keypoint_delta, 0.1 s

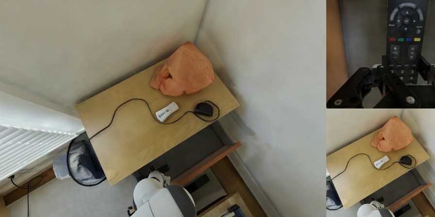R -47 1109 -183, -1 100 -1, -50 1 87, 49. Camera 750, 0 96 27, 100 0 0

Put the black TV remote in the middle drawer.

R505550503481500536520499467
